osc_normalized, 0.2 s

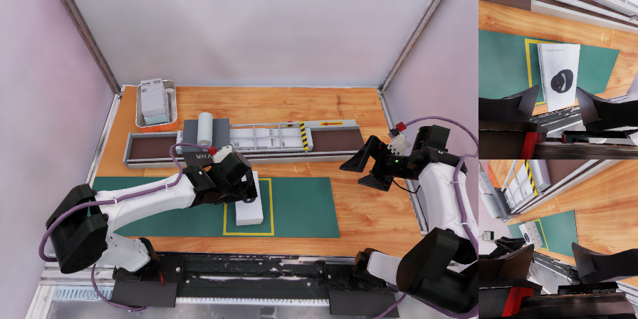R 263 -283 157, 50 50 -71, -15 -75 -64, 85. L 214 42 91, 49 -28 -83, 9 -93 37, 85. Camera -111 20 855, 50 4 -86, 5 -100 -2

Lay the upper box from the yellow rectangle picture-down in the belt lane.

[0.001, -0.001, -0.003, 0.000, 0.000, 0.000, -1.00, -0.002, 0.006, 0.006, -0.004, 0.000, -0.002, -1.00]
